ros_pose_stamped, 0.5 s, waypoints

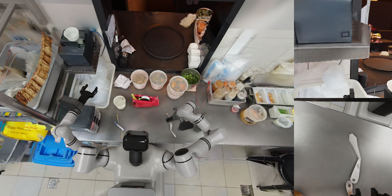R 287 -220 53, 5 16 -99, -29 95 14, 25. L 429 323 264, 94 -26 -23, -26 -97 2, 62. Camera -35 -42 1185, 40 0 -92, 3 -100 2
right_pose: {position: {x: 0.2866, y: -0.2196, z: 0.0525}, orientation: {x: -0.144, y: 0.986, z: 0.077, w: 0.036}}
right_gripper: {position: 0.0246}
left_pose: {position: {x: 0.4287, y: 0.3234, z: 0.2642}, orientation: {x: 0.778, y: -0.097, z: 0.614, w: 0.089}}
left_gripper: {position: 0.0620}

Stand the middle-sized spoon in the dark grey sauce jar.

right_pose: {position: {x: 0.2738, y: -0.2338, z: 0.0324}, orientation: {x: -0.003, y: 0.995, z: -0.001, w: -0.096}}
right_gripper: {position: 0.0254}
